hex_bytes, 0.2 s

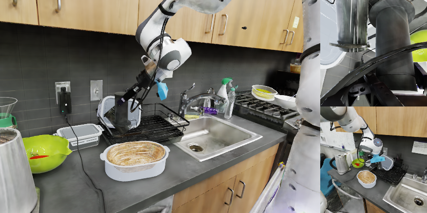R -141 247 820, -70 72 7, -10 1 -100, 58. Camera 615, 3 30 95, 100 -8 0

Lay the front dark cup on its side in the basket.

84C8937E376B96E7A1CD0
